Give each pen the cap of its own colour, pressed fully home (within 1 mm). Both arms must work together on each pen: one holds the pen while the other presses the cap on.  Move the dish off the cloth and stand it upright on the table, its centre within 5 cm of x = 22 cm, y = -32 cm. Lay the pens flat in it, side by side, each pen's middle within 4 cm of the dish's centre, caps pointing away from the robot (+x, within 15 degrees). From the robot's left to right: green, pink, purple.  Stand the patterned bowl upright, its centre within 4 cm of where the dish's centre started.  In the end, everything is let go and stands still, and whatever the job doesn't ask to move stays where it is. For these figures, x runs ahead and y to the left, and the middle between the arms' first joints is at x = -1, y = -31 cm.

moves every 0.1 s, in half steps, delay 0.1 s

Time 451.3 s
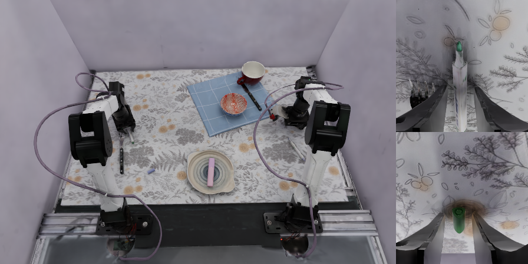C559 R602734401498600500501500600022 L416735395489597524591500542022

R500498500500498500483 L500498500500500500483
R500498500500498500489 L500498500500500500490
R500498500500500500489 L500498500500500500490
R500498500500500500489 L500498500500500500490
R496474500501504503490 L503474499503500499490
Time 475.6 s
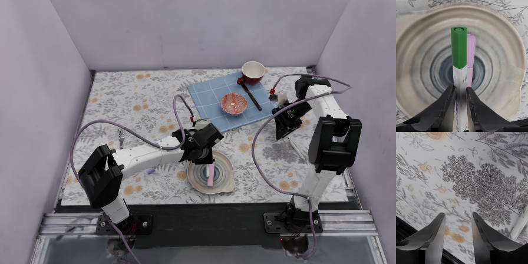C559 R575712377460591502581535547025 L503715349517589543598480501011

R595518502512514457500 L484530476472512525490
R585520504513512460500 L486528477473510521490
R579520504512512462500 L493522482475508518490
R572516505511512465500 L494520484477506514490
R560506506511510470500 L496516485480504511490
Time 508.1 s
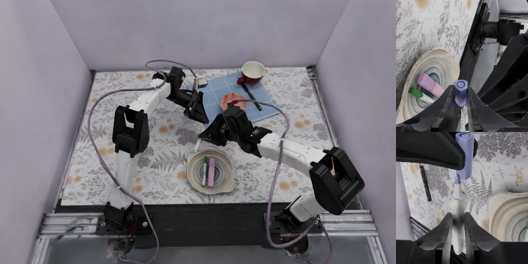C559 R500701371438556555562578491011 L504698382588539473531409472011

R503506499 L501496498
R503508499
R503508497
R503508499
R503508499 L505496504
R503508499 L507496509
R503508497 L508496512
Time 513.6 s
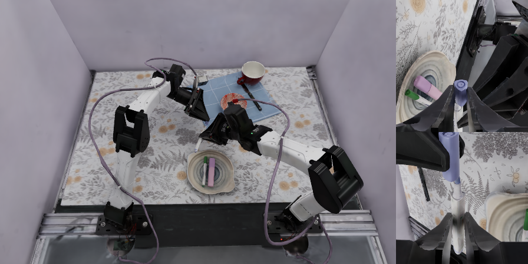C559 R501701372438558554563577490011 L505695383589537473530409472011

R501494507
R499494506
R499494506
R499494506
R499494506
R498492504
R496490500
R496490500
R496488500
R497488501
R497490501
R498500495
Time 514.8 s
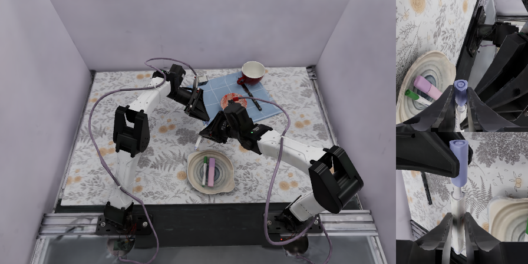C559 R501700373439556556563577490011 L505695383589537473530409473011

R500502496
R500502496
R502502496
R502502496
R502502496
R501502498
R499504497
R501504498
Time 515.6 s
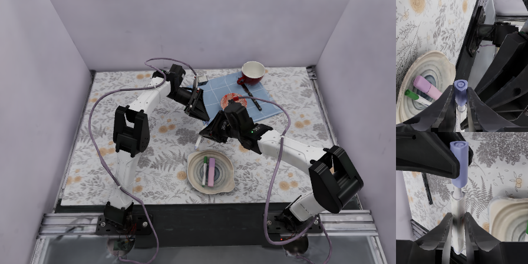C559 R501700374439556555562578490011 L505695383589537473530409473011

R499502497
R500502496
R500502496
R497502492
R497502492
R497502492
R497502492
R497502492
R497502492 L496504494
R497502492 L492504488
R497502492 L487508475
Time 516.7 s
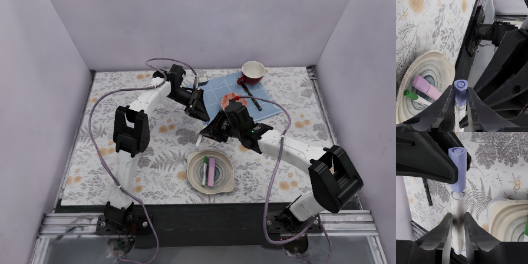C559 R501700374439557555563577489011 L505696382589537472530408474011

R496498498 L483504469
R498492506 L477500462510500502490
R499486517509502504490 L476498464512500503490
R503486523509506504490 L479496467509500504490
R505488524510508502490 L485496478507500503490
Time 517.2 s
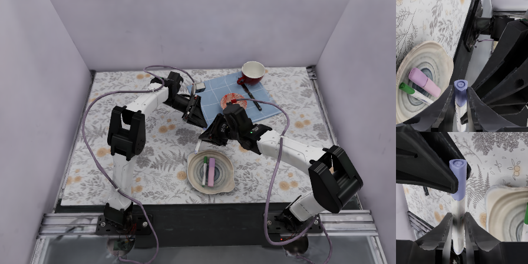C559 R500701370437560550564576489011 L503698377589535472528407475011

R508488527510510502490 L489498484505502504490
R510492526508510501490 L489500484501502507490
R510492526506510501490 L490502483499502506490
R511492524506510501490 L490502483499500506490
R511492524507510499490 L489500484499500506490
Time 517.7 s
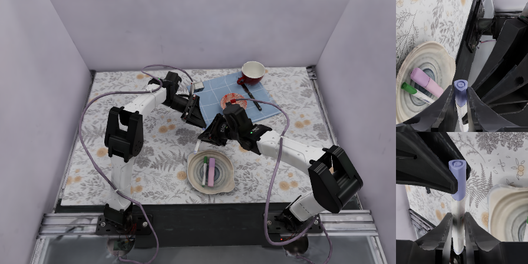C559 R499701370436558550563577491011 L502697377590535474527408472011

R510492522506510501490 L494500493499500508490
R508494521504508500490 L496498498496500509490
R509494519504508500490 L499498502493500510490
R509498515503506499490 L499502502492502509490
R507504505 L501508498487502510490
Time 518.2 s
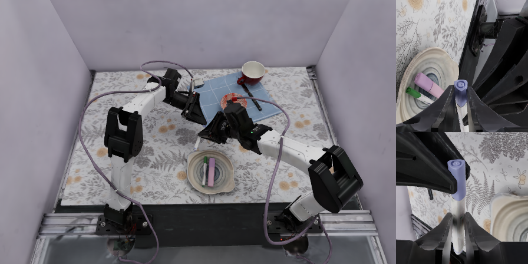C559 R500699373437555554562578492011 L503695379591535476526410466011

R506508496494502498490 L500512496484502511490
R504510491493500497490 L500512496485502509490
R502510490493498497490 L499512497487500510490
R499510487493498497490 L498512495488500508490
R497508486492496499490 L495512491490500509490
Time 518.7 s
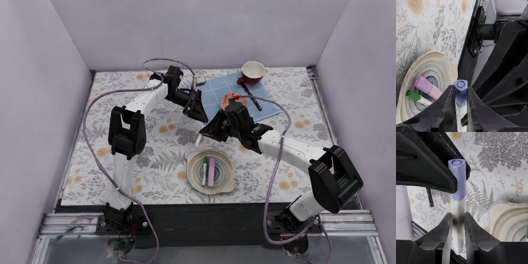C559 R501699375438555557562578492011 L504695381590535475527409468011

R497508486492496499490 L495510491490500509490
R497508486494496499490 L494510493490500509490
R497506486494496499490 L494508493491500507490
R497506488496496500490 L494508493492500508490
R497506488 L494508493493500506490
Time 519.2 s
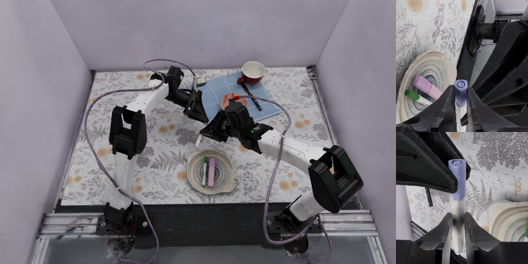C559 R501699375439556556562578491011 L504695381590536474527409470011

R496504489 L496504494495500507490
R497502492 L496502494
R498502495 L497502497
R498502495
hold
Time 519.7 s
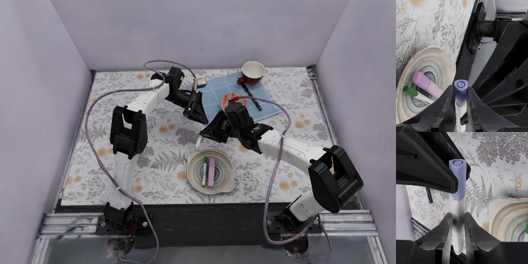C559 R501700374438556554562578490011 L504696380589537473530409472011

hold
hold
hold
L502500501501500498515
L502500501501500498515
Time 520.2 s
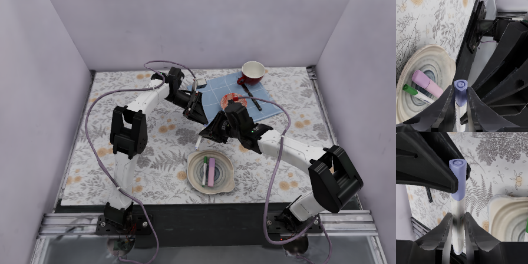C559 R501700373438557554562578490011 L504696380588538472530409472012

L502500501501500498514
R494502489497494501490 L504498506504500495500
R489502480495490502490 L505496509505500493500
R488502477495490502490 L505496509505500493500
R487502479495490502490 L506496507505500493500
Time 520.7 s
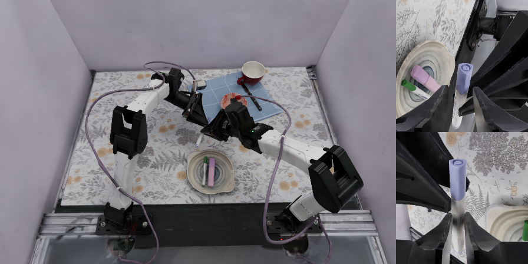C559 R502700376442556559563577490011 L503697379587539472533409475025

R493504480495492502490 L499492508505500493500
R499506482496494500490 L492490509502500494500
R514514482492494492490 L486488507
R528522480489494484490 L484486506
R542532468484492471490 L476482509
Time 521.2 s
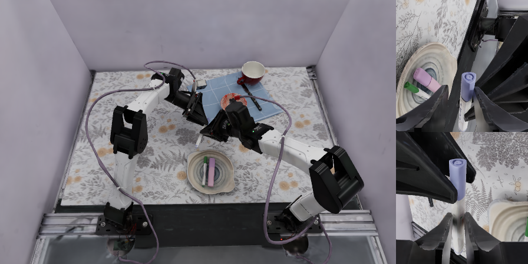C559 R502699374439556556563577490011 L503697379588539472531409473025

R555534463480490461490 L471476511
R555534454477488453490 L470472509
R553534447475488448490 L471472503
R550542434472488444490 L471476496
R548552425471488442490 L472476494
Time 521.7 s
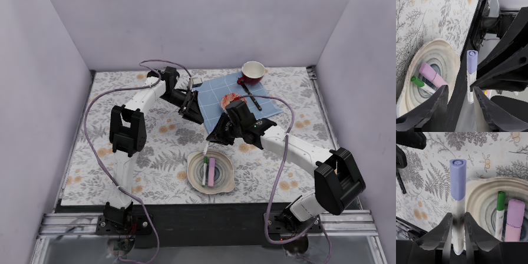C559 R508702368448572546576563487011 L499696381588539473531409472025

R541560420468488438490 L473478493
R539566419467488436490 L471476492
R541574426468488434490 L471476492
R543574431469490436490 L472476490
R542560448476492448490 L478476490
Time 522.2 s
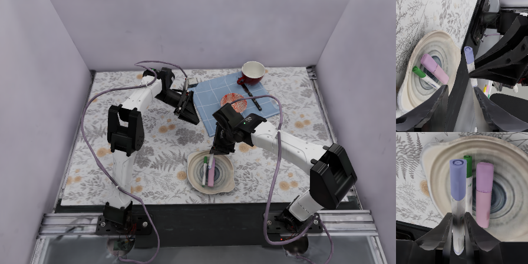C559 R511707357468590531591538486011 L494696381588539472531409472025

R538556462479494452490 L481476489
R534550471483494458490 L483476488
R527548477485494459490 L483476488
R527546477486494461490 L483476488
R528540480486494466490 L485476489
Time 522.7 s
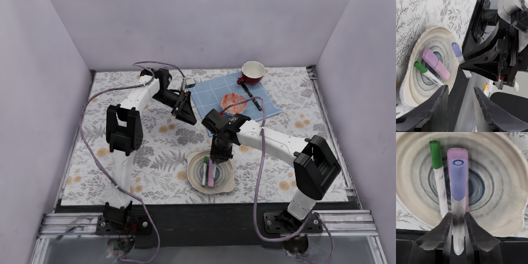C559 R513715351485597520597518486011 L492696380588539472531409471025

R526534485490496472490 L487474490
R525534487491496475490 L488474488
R524534489491496475490 L488474488
R522534490491494475490 L487474490
R522528490492496477490 L489474491
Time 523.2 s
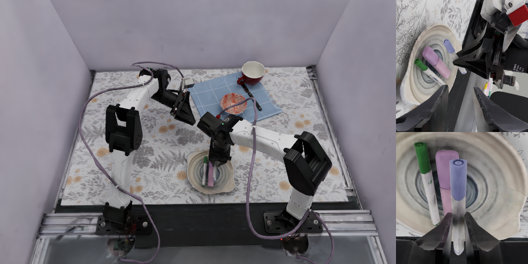C559 R513719351492598517599510487011 L491696380588538472530409471025

R522522490493496480490 L489474491
R523516488495496482490 L491474492
R520514489496496483490 L491474492
R520514489496496483490 L492476492
R520514489496496483490 L496478494
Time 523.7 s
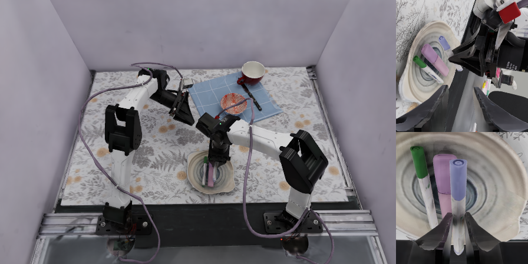C559 R513720351494599516599508487011 L490695380588538472531409473025

R519512491496496485490 L500478496
R516508494496498489490 L502482496
R511504496498498495490 L503486497
R505500498 L503492499
hold
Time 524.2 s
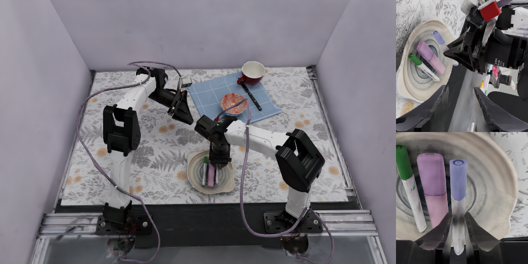C559 R515722350501599514599501489011 L489693379588538472531409473025

L504504502
L502504501
L502504501
L502504501
L502506501
L502506501
L502504501
L501504503
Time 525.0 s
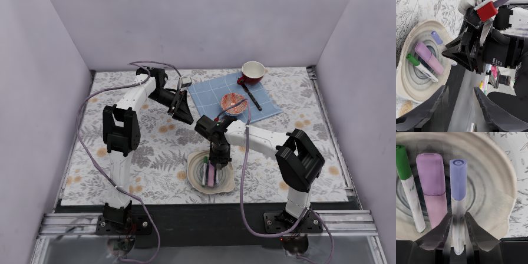C559 R516722350501599514599500489011 L490692379589537472530409473025

L501504503
R498510499
R499522497
R500522496
R499524497
R496522500
R496524500
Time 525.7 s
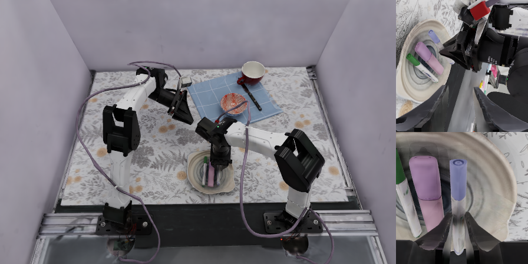C559 R516724349501599514599500489011 L490692379589537472530409473025

R496524498
R498526499
R498528499
R499530497
R499526497
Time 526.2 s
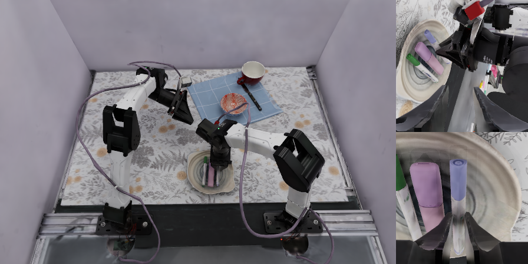C559 R516726349500599515599502490011 L490692379589537472530409473025

R500522496
R499518497
R500516496
R502516496
R502516494
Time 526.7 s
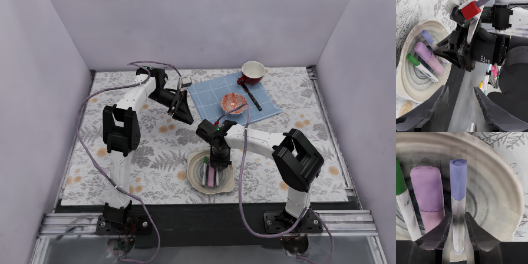C559 R516727350499599515599502490011 L490692379589537472530409473025

R502516494
R500510496
R499504497
hold
hold
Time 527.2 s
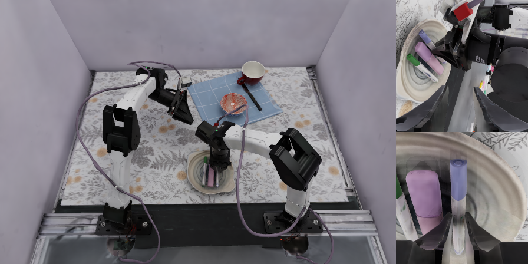C559 R516729349501599514599501490011 L490692379589537472530409473025

hold
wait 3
R500500500500500500514
R500500500500500500507
R500500500500500500505
hold
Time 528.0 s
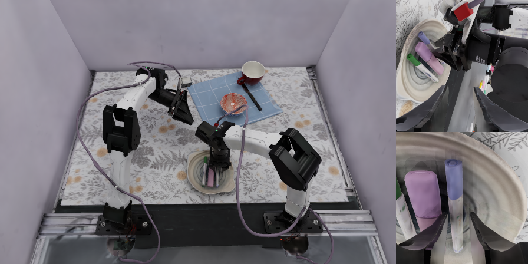C559 R516730349501599514599501490019 L490693379589537472530408473025

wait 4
R499480502
R499460502
R499438502502504501500
R497416503503506503500
R527400503503520503500
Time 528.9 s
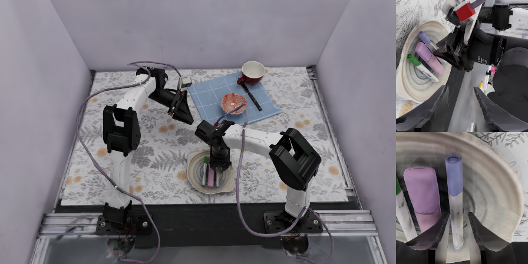C559 R516727349502599513599499490017 L490693379589537472530408473025

R562390503505532504500
R590412498503538503500
R606436502502542501500
R606470496499538497500
R600488491497534497500
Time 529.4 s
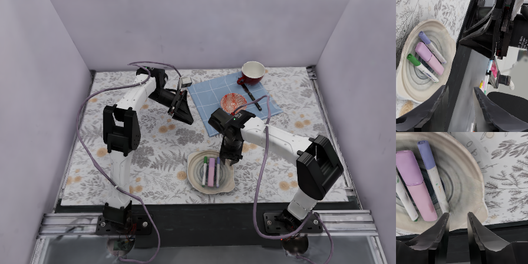C559 R527713349501599515596503473017 L490693379589537472530408473025

R588492492499530497500
R578488497501528498500
R564484499502524501500
R550488500503518499500
R542488499503514499500
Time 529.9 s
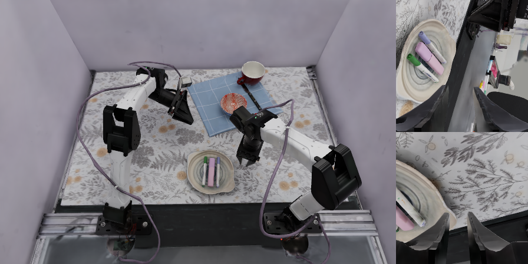C559 R541713348504599513590502457017 L490693379589537472530408473025

R537488496503512499500
R534486497503512499500
R534486497501510498500
R534488497501510498500
R532488496501510498500
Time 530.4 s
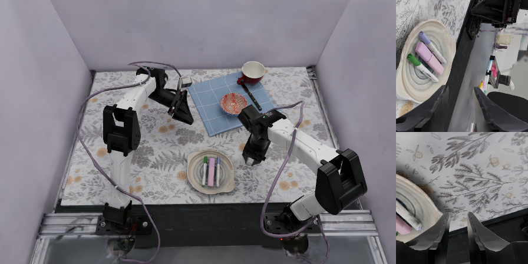C559 R546712348505599513587502451017 L490693379589537472530408473025

R533488495501508498500
R526488496
R519490495
R516492494
R513492495
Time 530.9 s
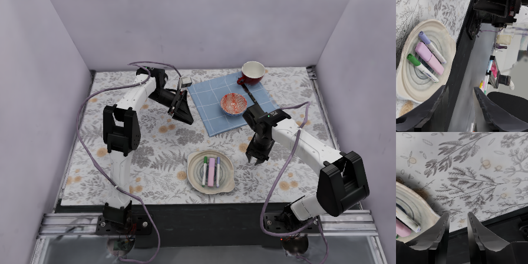C559 R549712348505599513585502448017 L490693379589537472530408473025

R513492495
R513492495
R512492497
R510494498
R507498499
R504502500
hold
